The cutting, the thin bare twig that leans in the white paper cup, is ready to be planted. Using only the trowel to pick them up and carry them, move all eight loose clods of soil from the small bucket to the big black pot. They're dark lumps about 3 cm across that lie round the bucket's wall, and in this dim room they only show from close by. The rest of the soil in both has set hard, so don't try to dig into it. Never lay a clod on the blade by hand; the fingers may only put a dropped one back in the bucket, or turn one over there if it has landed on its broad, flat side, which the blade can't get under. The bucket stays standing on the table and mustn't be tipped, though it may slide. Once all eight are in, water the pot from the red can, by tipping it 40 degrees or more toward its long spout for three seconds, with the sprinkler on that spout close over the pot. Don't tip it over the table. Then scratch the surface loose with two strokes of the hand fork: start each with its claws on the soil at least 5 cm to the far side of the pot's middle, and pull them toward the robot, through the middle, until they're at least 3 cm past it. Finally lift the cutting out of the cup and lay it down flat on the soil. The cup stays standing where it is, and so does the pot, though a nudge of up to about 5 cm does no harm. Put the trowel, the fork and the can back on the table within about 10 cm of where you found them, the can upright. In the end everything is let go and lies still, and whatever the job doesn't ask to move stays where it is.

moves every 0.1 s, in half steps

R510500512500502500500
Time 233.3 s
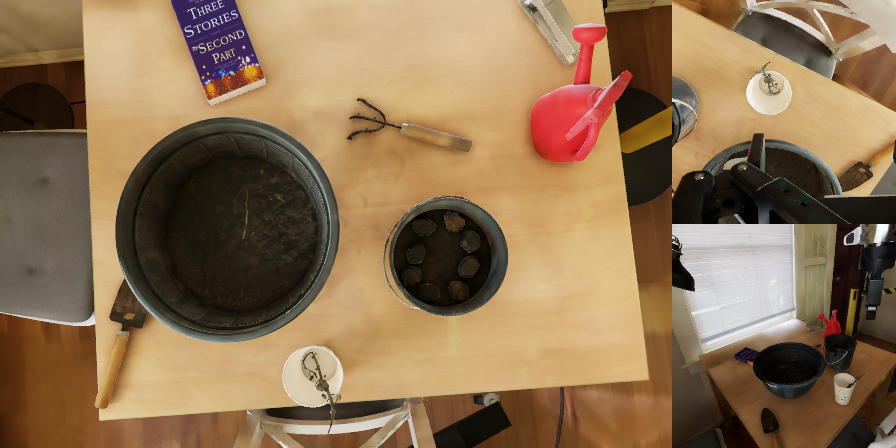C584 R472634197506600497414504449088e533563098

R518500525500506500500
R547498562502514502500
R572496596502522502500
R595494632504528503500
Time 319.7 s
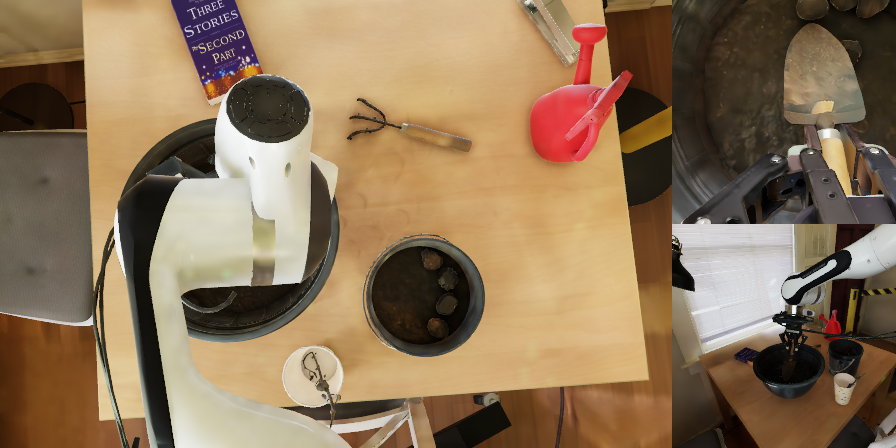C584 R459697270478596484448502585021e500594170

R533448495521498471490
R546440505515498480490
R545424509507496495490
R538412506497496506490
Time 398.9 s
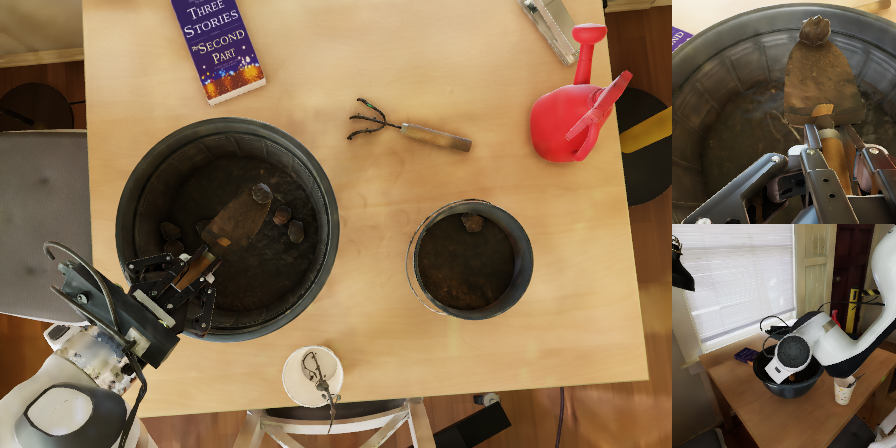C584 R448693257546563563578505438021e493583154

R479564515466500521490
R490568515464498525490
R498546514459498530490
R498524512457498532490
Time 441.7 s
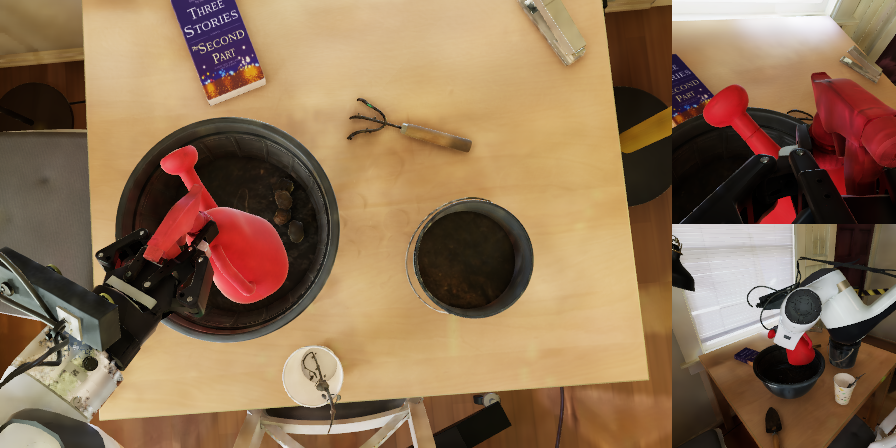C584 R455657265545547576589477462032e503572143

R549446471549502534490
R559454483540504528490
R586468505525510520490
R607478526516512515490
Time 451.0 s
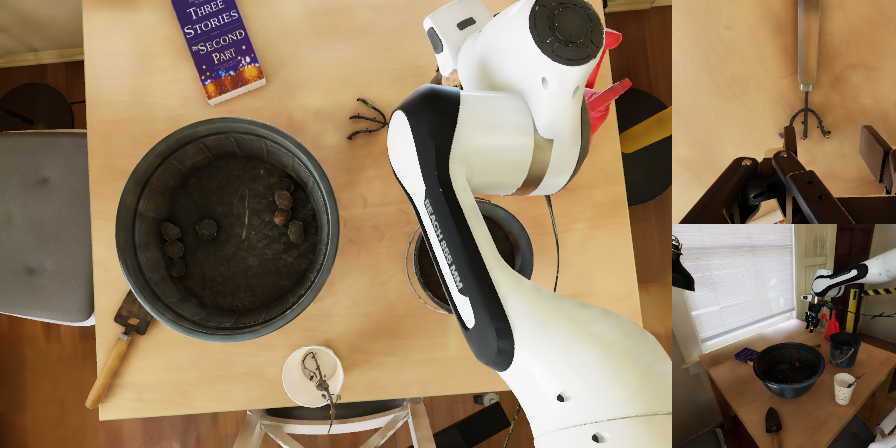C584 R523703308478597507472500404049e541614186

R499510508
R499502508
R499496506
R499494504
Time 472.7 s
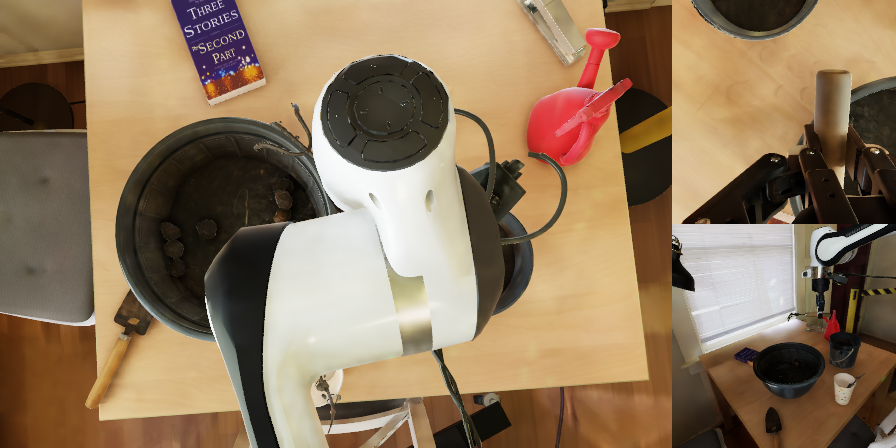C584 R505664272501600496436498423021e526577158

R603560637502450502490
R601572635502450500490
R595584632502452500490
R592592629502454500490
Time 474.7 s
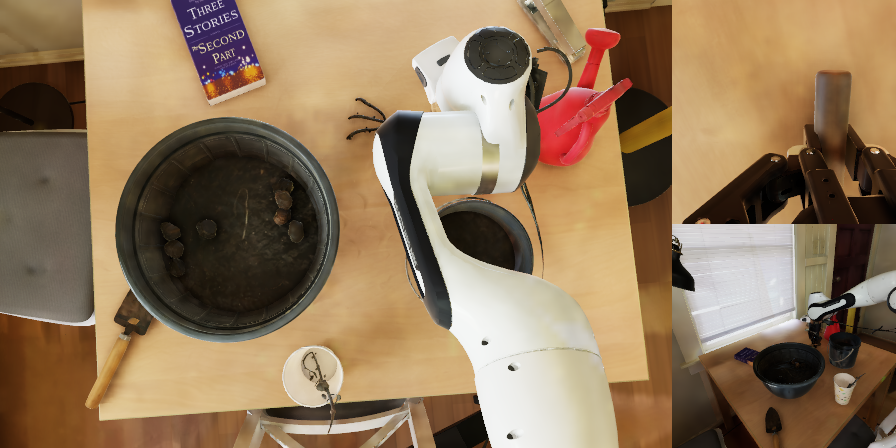C584 R534734306499600498476498403021e535635192

R500506510
R497502510
R495502507
R497502504
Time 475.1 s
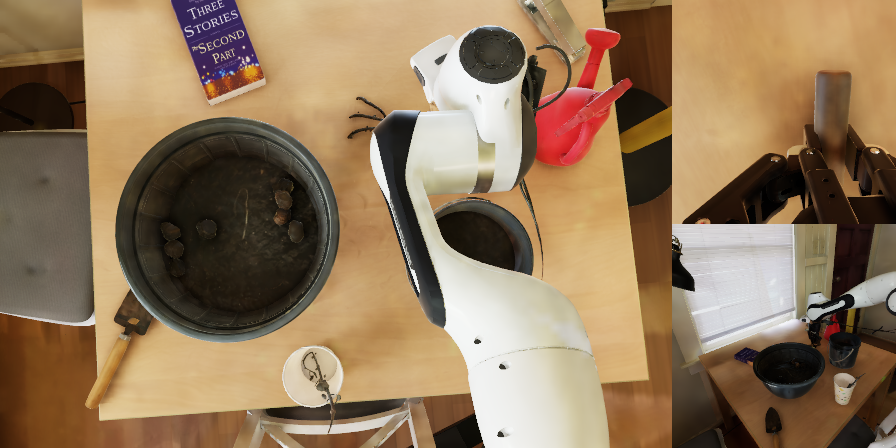C584 R534735307501600499477499403021e534636192

R496502501502500500523
R498502502502500500523
R498502502502500500523
R500502500500500500515
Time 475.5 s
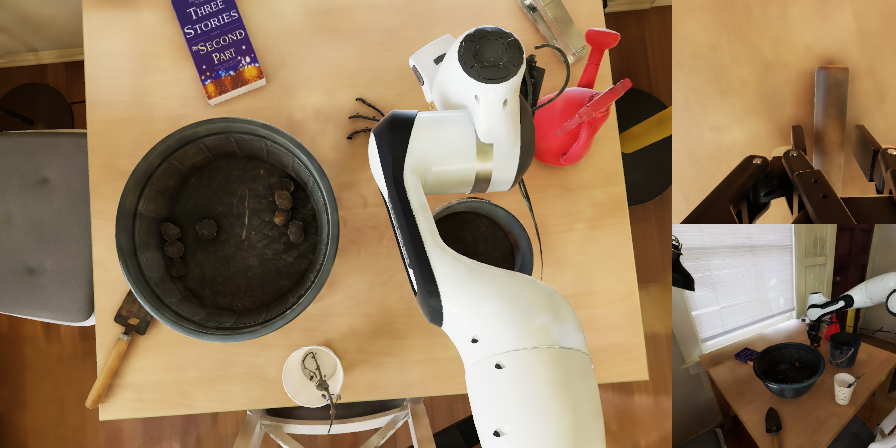C584 R533735308501600500477500403042e534636192

R500502498500500500505
hold
hold
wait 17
R500484498
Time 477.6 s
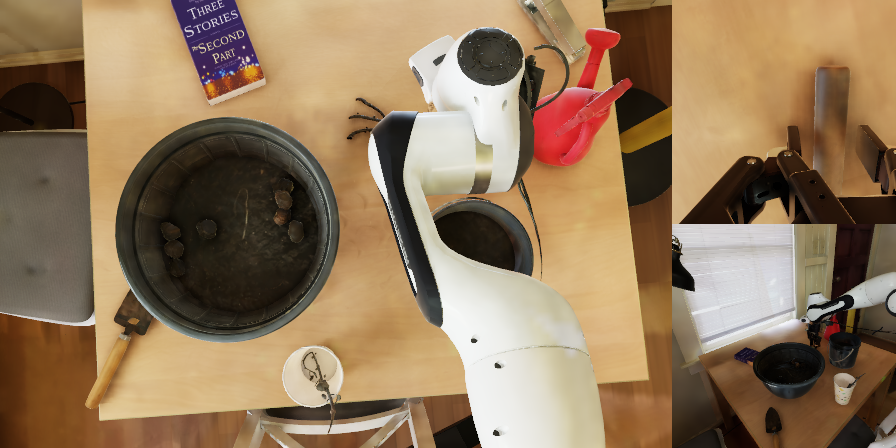C584 R533735307501600500477500403044e534635192

R500470498
R500428498
R501392496
R497356491
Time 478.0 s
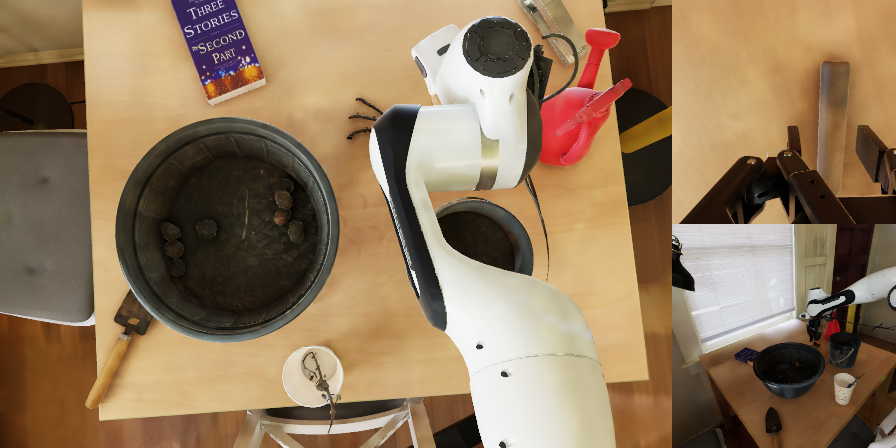C584 R534726309501600502477503403044e534630191

R496334485
R488338470493504503500
R482352459493510503500
R472384433493520503500
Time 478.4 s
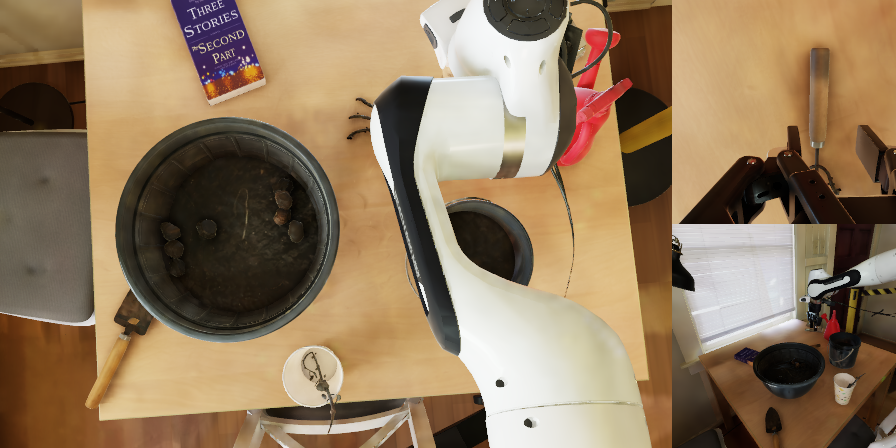C584 R533701309501600503475504403044e534616187

R465410412491532503500
R452438377491544503500
R443456358493554503500
R434470334496566501500
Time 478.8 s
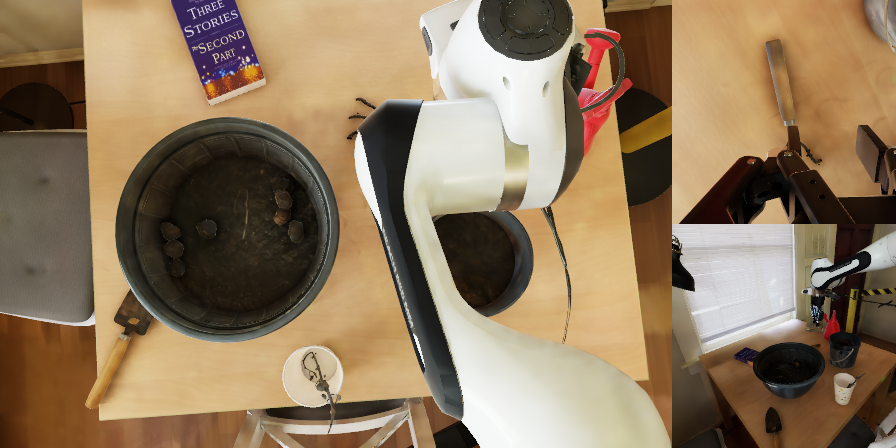C584 R528689298500600503454502411044e533598178

R428484307494572501500
R424504282492576501494
R421524261488576500494
R421540251486576498495
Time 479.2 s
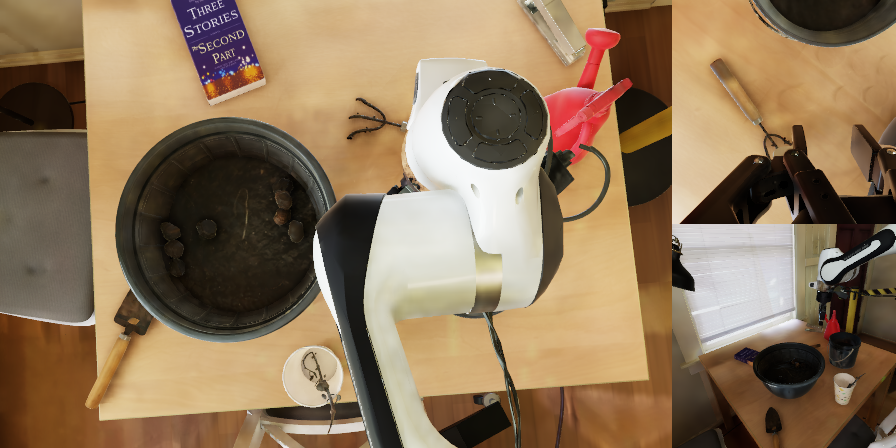C584 R517681278498600505424502435038e529579160

R423546250484576498500
R427532264490578498500
R428502293498578498500
R429474317505578497500
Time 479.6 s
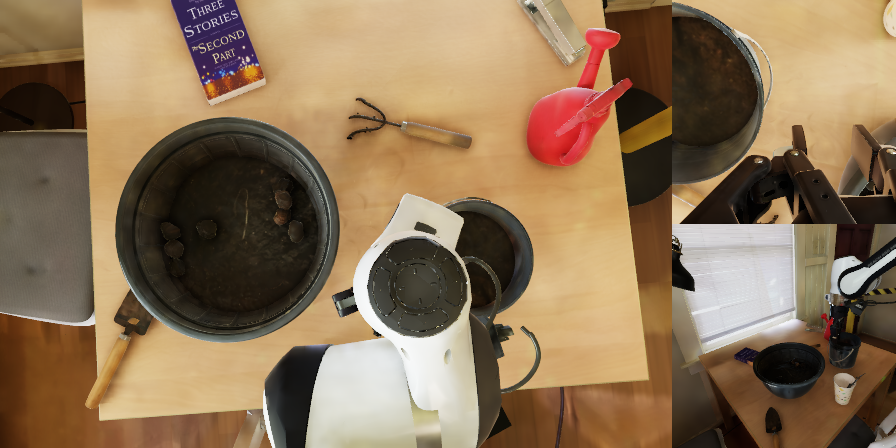C584 R507688243499600497405499469038e524568140

R427460331507578497500
R422456336507576497500
R421458342507574497500
R428460362509566497500
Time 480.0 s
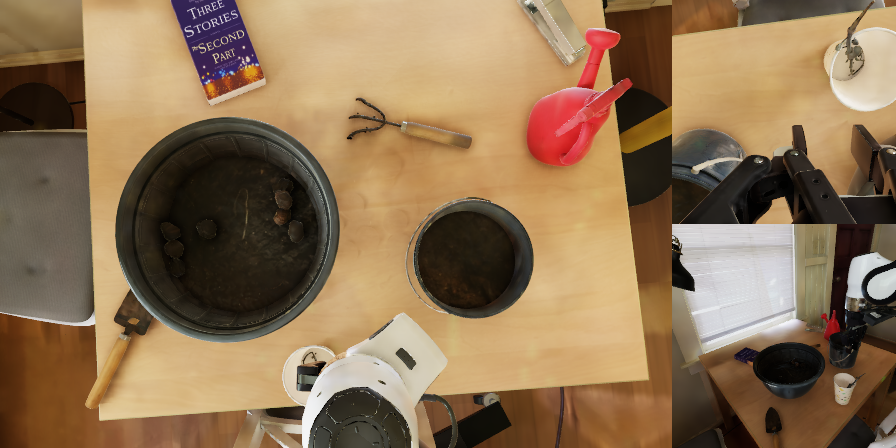C584 R497685217499600496400500508038e521563117

R435462381509558497500
R448470413507544497500e502506391
R457478439506534499500e504506422
R465490466504520499500
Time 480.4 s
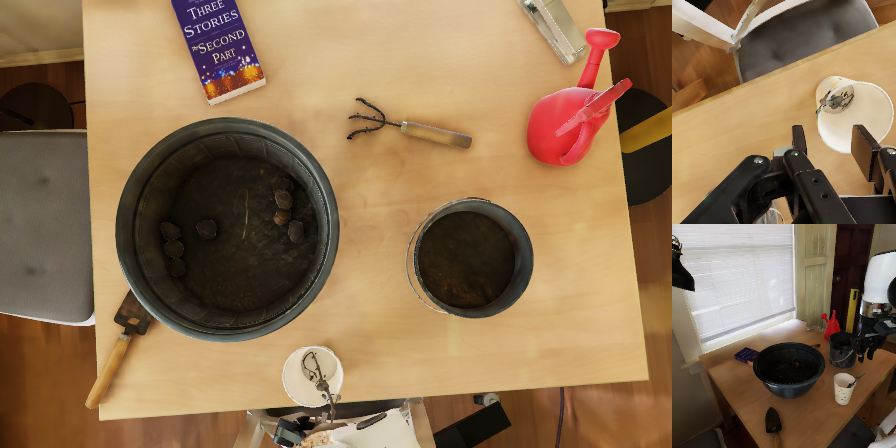C584 R492684202500600498405501532038e520563101

R469500489504512501500
R473496506
R471490516
R469484520
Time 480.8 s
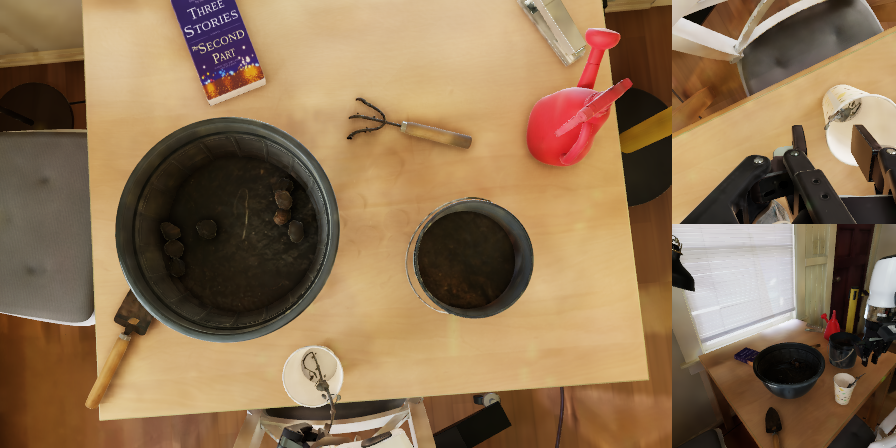C584 R493686199501600498407501536038e521563098

R466480521
R466480521
R469480520
R475484516
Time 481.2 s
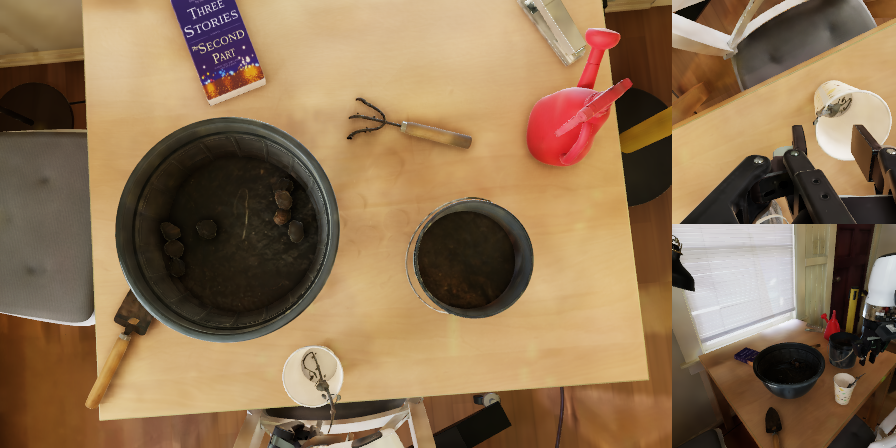C584 R490684200500600501407500536038e521563098

R486490512
R495498505
R500504500
R503506496
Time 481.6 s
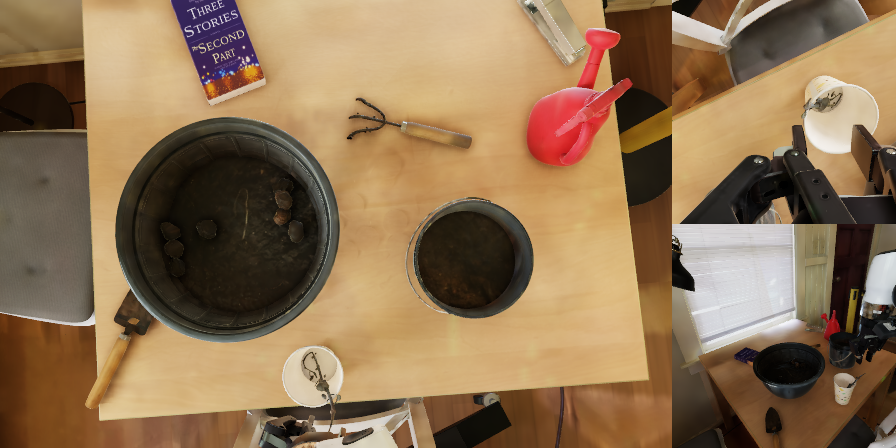C584 R488683202500600502406499535038e520563099

R503504496
R505500497
R504498499
R504498499
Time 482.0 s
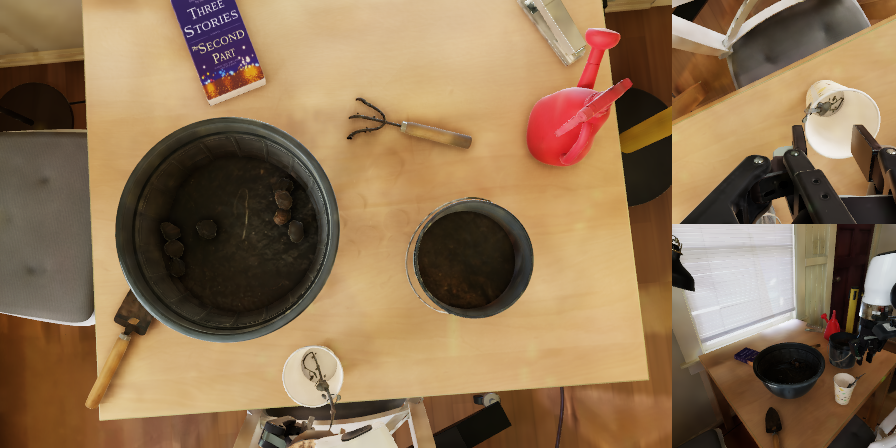C584 R488684201500600500406500535038e520563100

R504498501
R504498501
R504498501
R504498501
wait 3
R504510501500496500500
R506522501500492500500
R508550501500486500500
R512576504500480500500
R511590506502482500500
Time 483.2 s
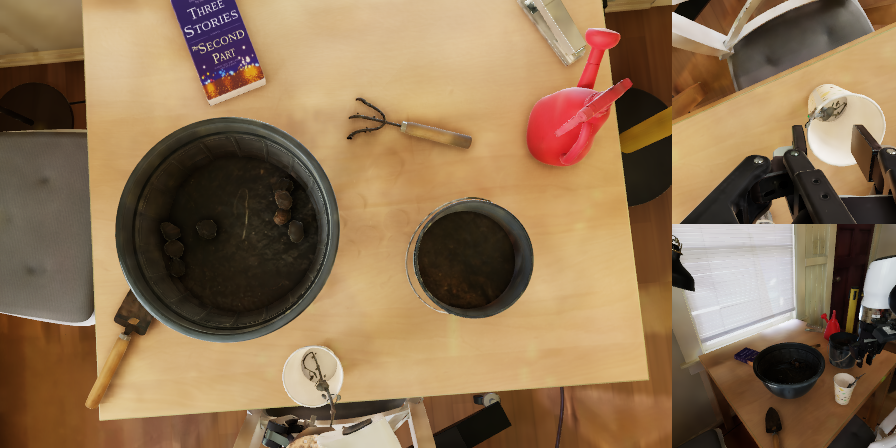C584 R488688201500600499405500532038e520563103

R511596506502484500500
R509580505502488498500
R505564507504492499500
R503548507504492499500
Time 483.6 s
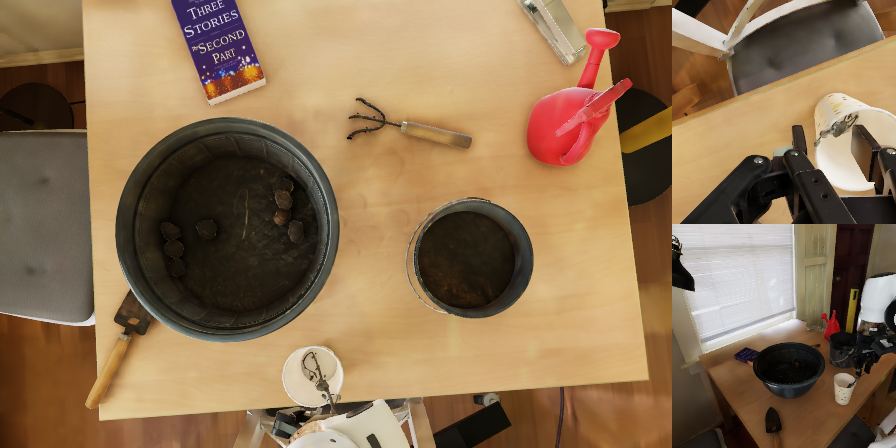C584 R490698201500600497404501528038e519562112

R501538506506494501500
R501528504506494501500
R502520502506496499500
R504516503506496499500
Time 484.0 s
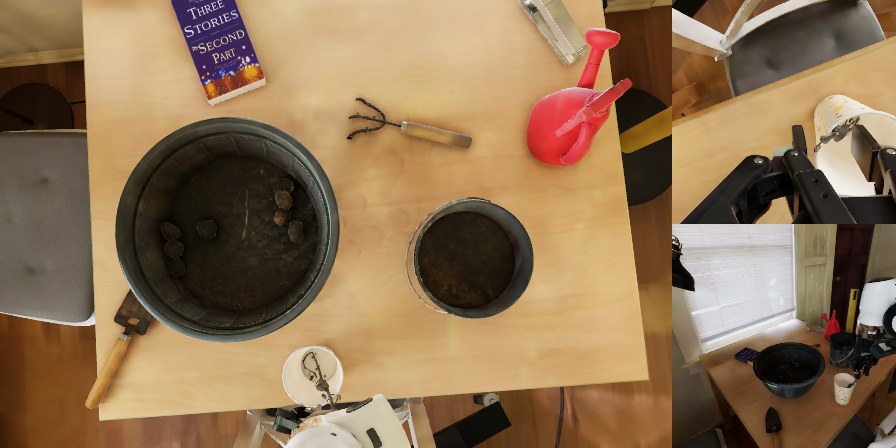C584 R489701202500600497404500528038e519562115

R504512503506496499500
R504512503506496499500
R502512502506496499500
R502512500504496499463
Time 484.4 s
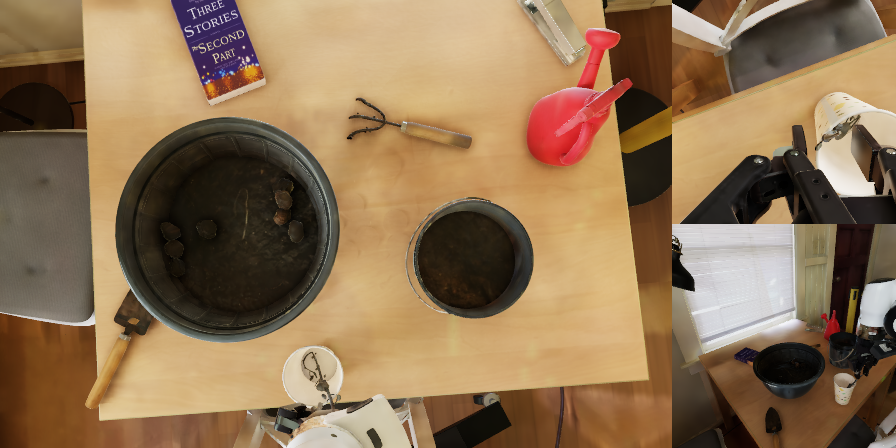C584 R490702202500600499404500527036e519562115

R500508498502498500463
R500504500502498500466
R500500500500500500476
R500498502500500500486
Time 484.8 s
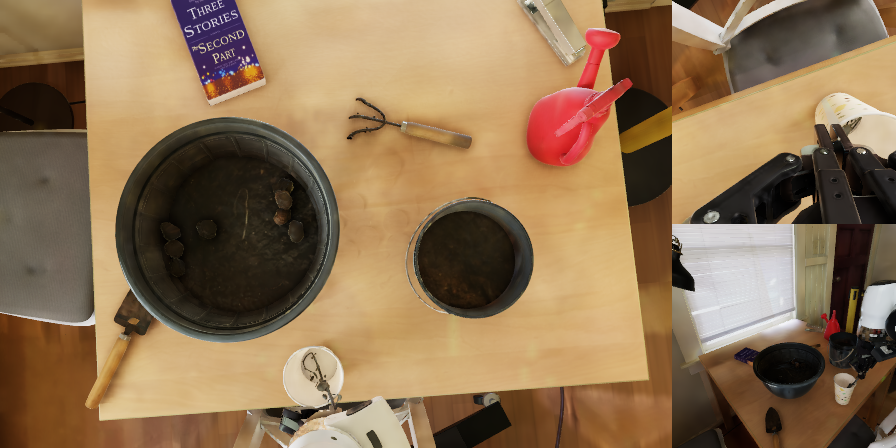C584 R490703202500600500404500526007e519562116

R500498500500500500493
R500498500500500500494
R500498500500500500494
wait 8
R500484500
R502468498
R503430496
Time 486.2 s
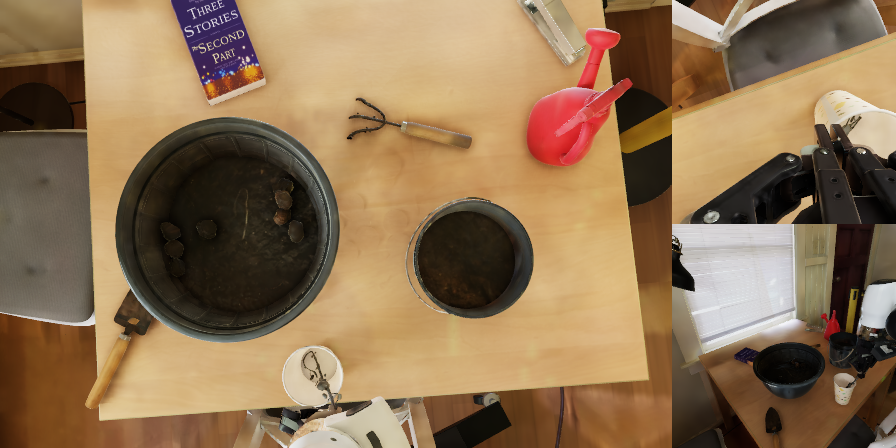C584 R490701202500600501403500526007e519562113

R505396493
R506368489
R504352486
R500352488
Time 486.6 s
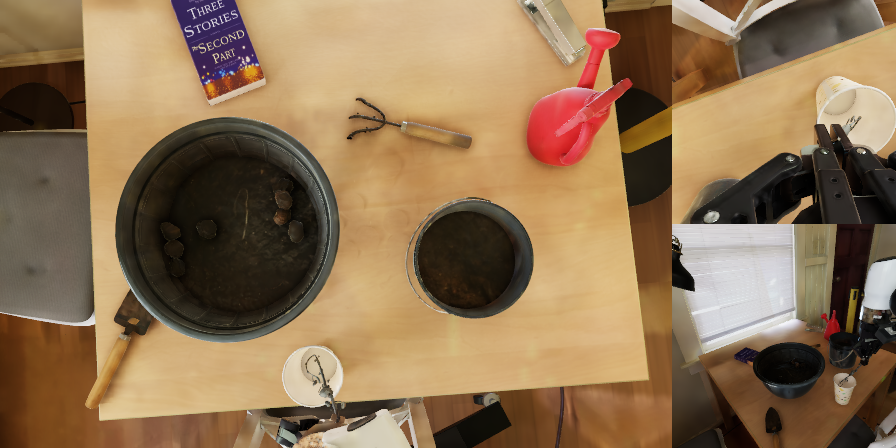C584 R492685203502600501404502526007e520563101

R491358491
R476368513495498505494
R461378530495498507494
R447400557493494507494
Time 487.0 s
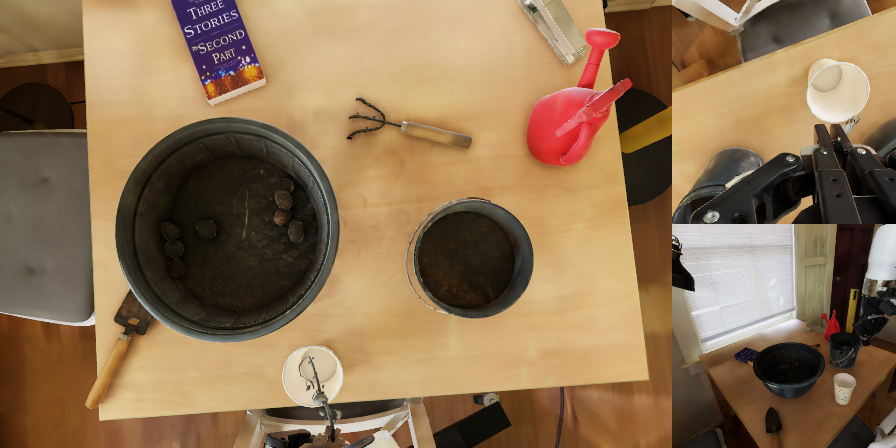C584 R490665205503600504403502526007e521564093

R440422576491492507493
R430458601489484504494
R423488622490478502494
R410512642488472500494
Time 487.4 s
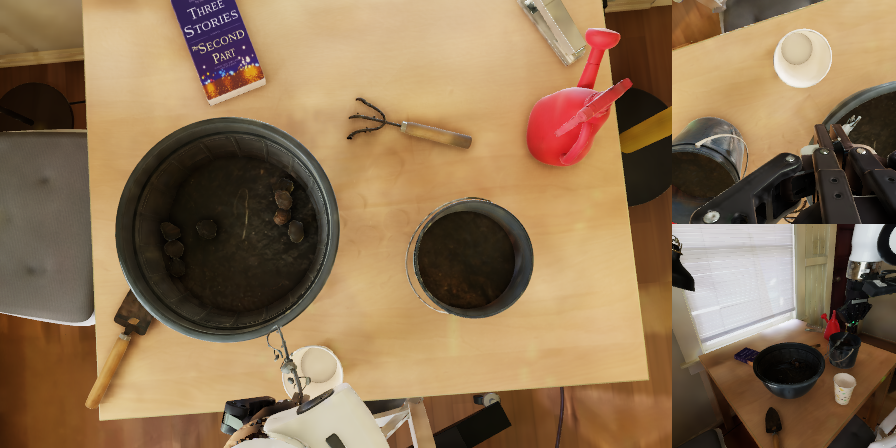C584 R482656218501600505402500519007e520563104

R401524657488470500494
R393528670488468500494
R390528675490468502494
R392528676490468502494
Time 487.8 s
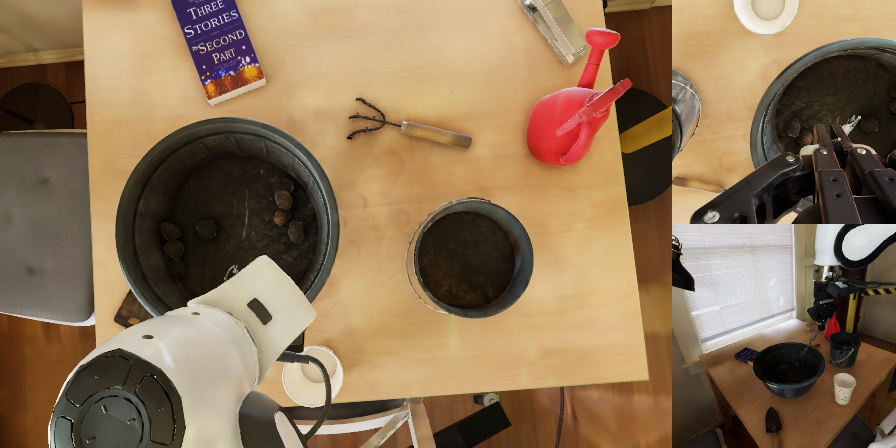C584 R468658241501600504400500504007e517565130

R393526674490468500494
R404524655490472500494
R412524638490476500494
R434522603490482498494
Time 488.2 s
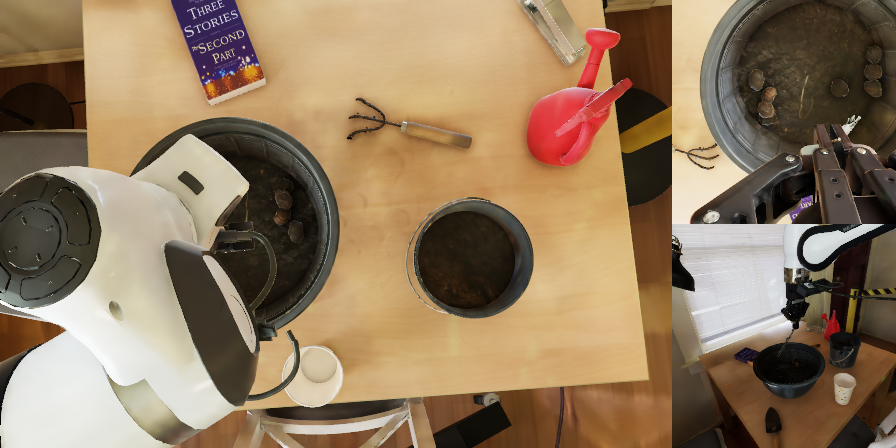C584 R456660262500600503400500490007e514575153

R450520575490486498494
R467516546492492499494
R480512525492494499494
R488510510494496497494
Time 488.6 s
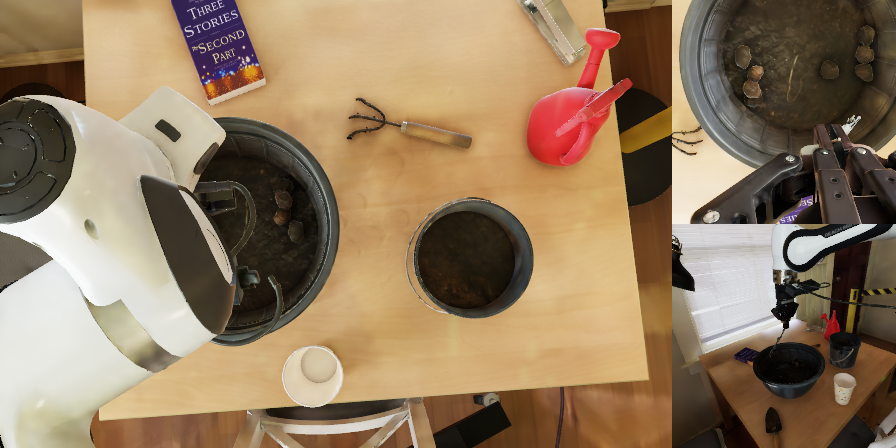C584 R452661269499600502401499487007e511582162

R491510503494496497494
R492512499495498495494
R492514497495498495494
R494514499
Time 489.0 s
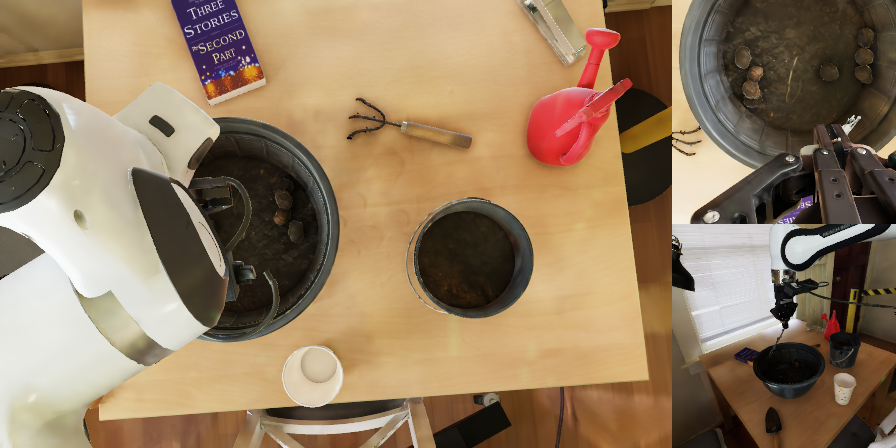C584 R451661269500600500401500485007e511583164

R498512502
R502506502
R504502503
R504498501
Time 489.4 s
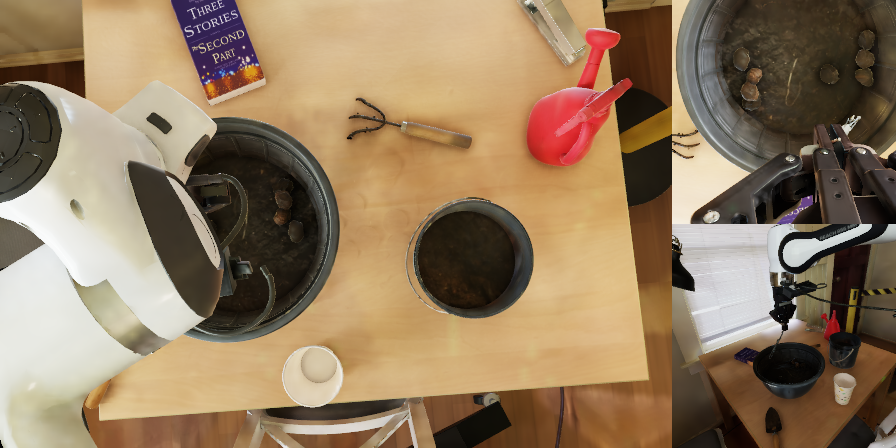C584 R451662269500600499401500485007e510584165

R502496498
hold
hold
hold
R503498496
R503498496
R503498496
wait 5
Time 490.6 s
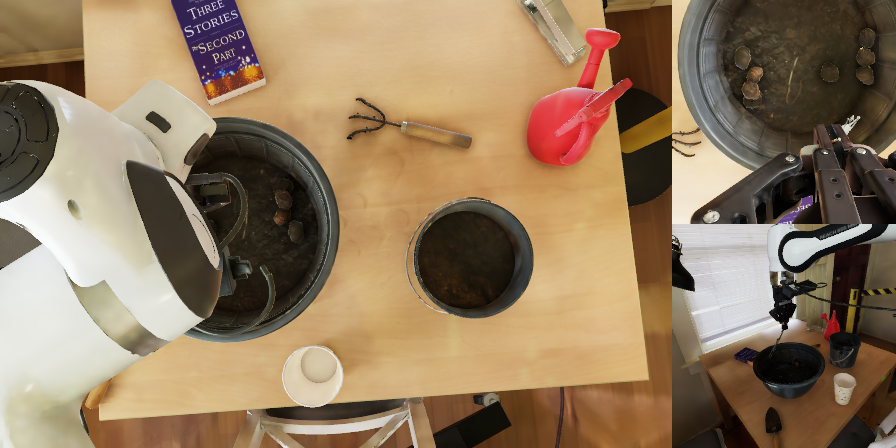C584 R451662270501600500401501485007e510584165

R501502496
R501502496
R501504496
hold
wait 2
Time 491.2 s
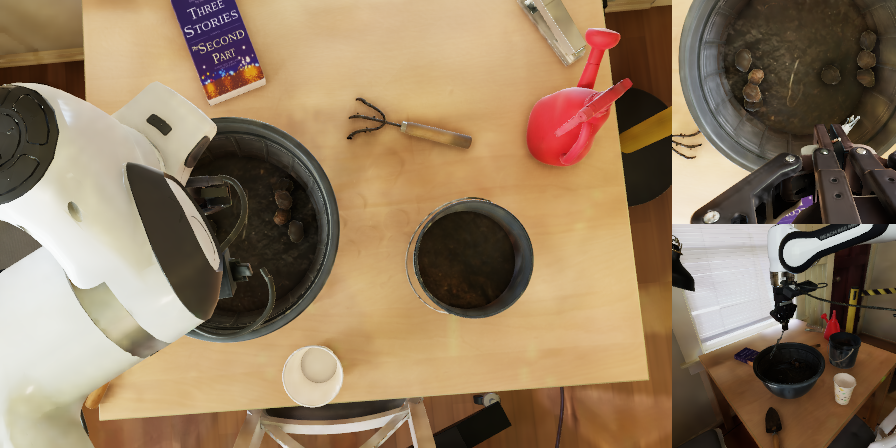C584 R451662269501600499401501486007e510584164

hold
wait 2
R503514505504500503493
R505526505508502503493
R517566507519504505493
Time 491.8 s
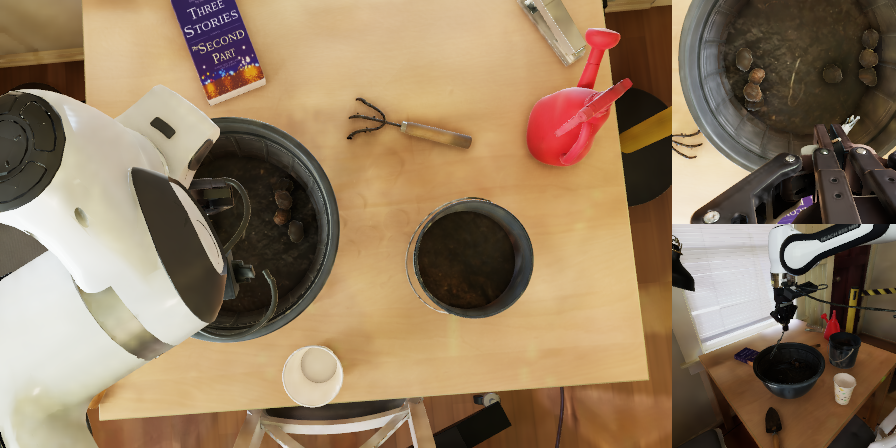C584 R451664269500600501401501486007e510583164

R527598506530504505493
R538624500538506504493
R546634493540506502493
R539618486532504503493
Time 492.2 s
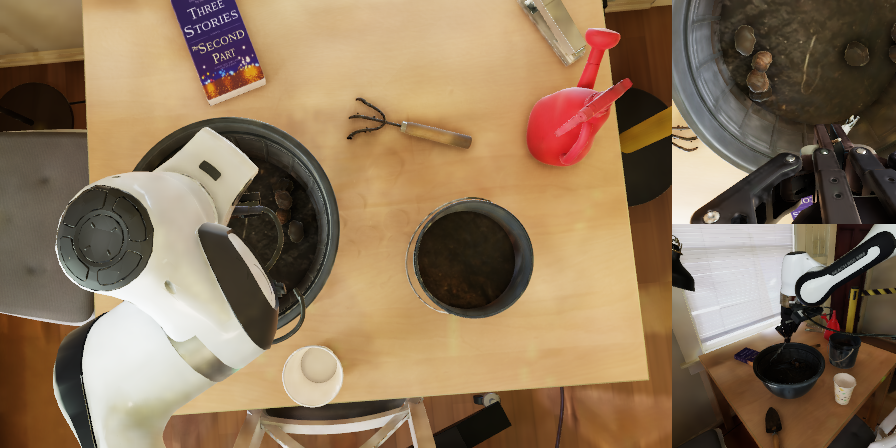C584 R456683272499598518400500490007e512580161

R527596484524502502493
R514568478510500502493
R504548474500498500493
R497538465490498500493
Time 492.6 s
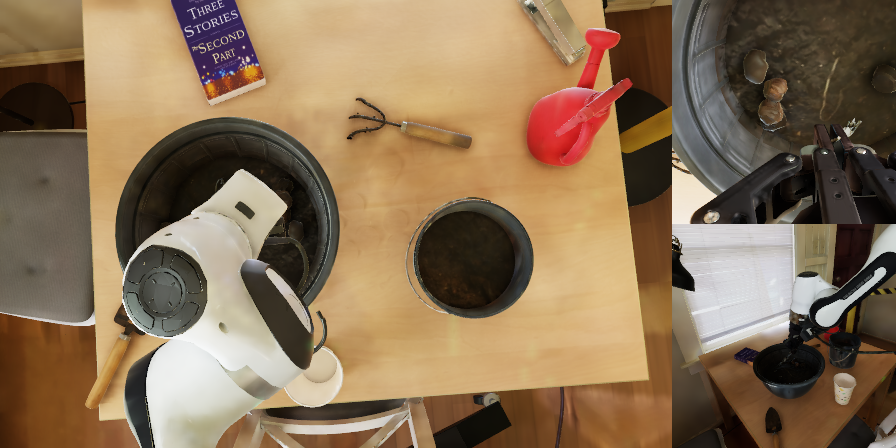C584 R460695268499597522400501491007e513580160

R494536459482498499493
R494548448476498498493
R495558443470498497493
R493568442466496497493
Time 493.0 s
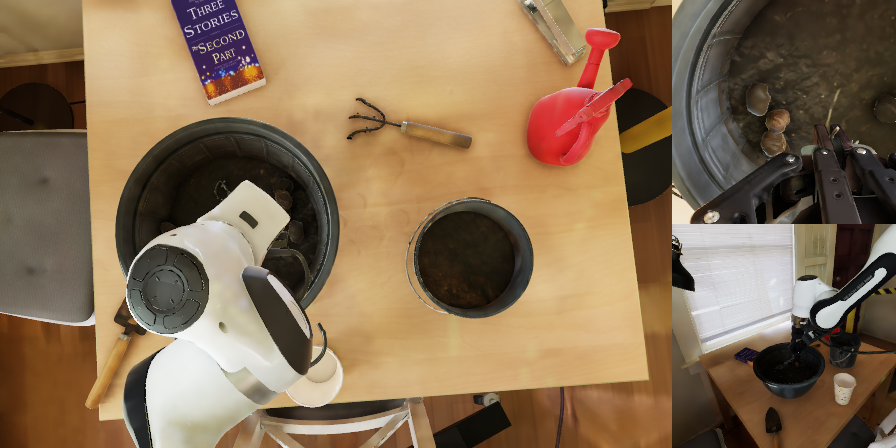C584 R461699262500599514400501493007e513580161

R494574448466494499493
R492580458464494501493
R489582468465494501493
R485580479465494501493
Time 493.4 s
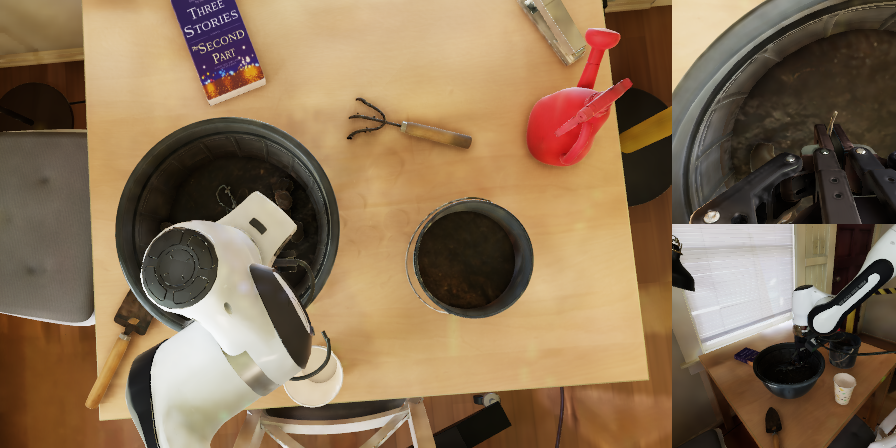C584 R463709253503600499400503493007e512583164

R480580487465496503494
R476568496469496503494
R475558502475496504494
R476538511483496505495
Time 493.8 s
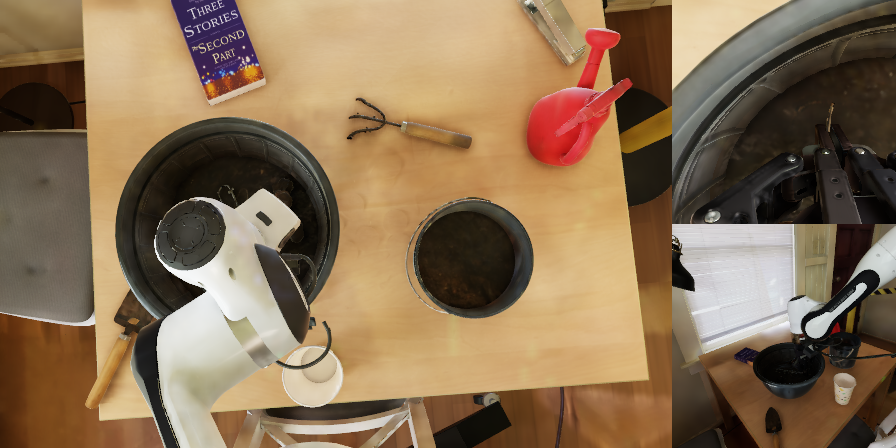C584 R463718250504599487400503492006e512589170

R476522513487496506495
R476510513491496507495
R476504513493496507495
R476504511493496507495
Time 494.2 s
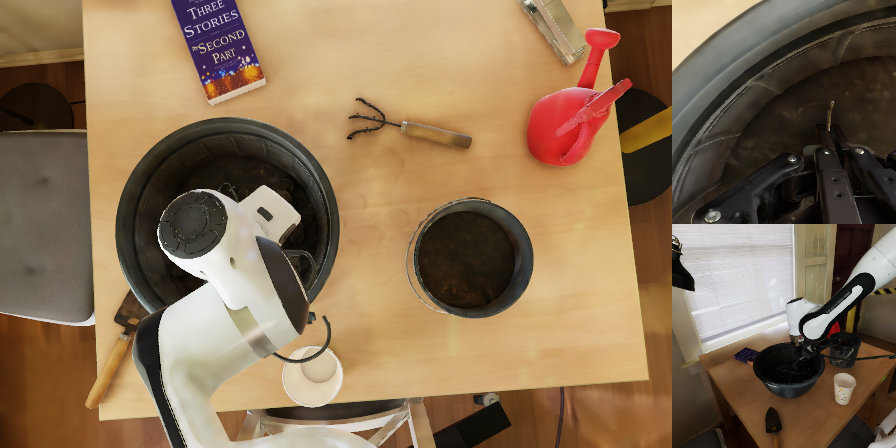C584 R463720250504599485400503492005e511591172

R476504511493496507495
R480504511495496505518
R486502512497498504518
R492500511500500502516
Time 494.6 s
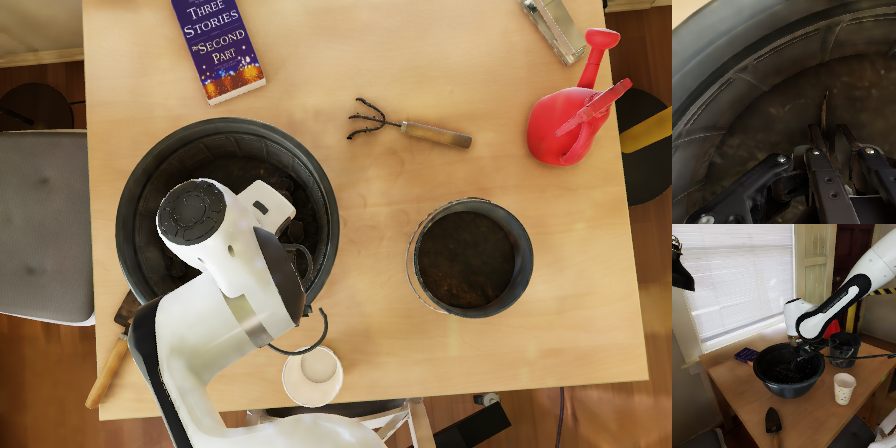C584 R461721251502598482400501490019e512593174

R497498508500500502506
R500496502
R502496498
R502496498
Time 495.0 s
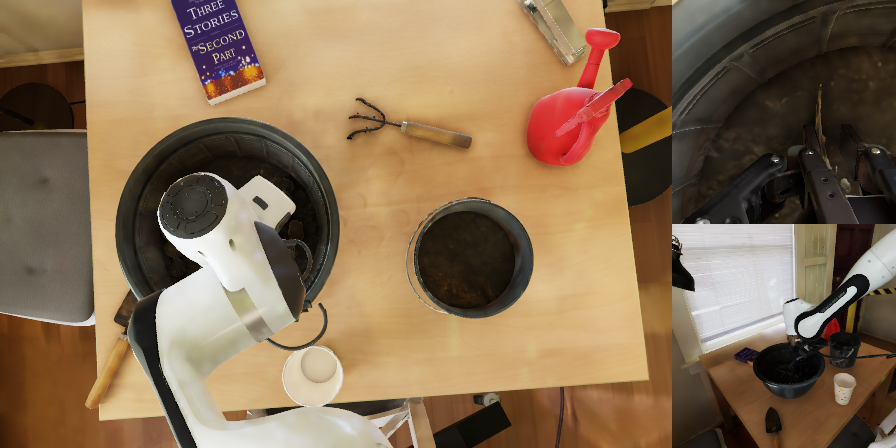C584 R460721252501598482400500490022e512594175

R503496496
R503496496
R503496496
R503496496
R503496496
R503496496
R503496496
R503498496
R503498496
R503500496
R503500496
R503500496
hold
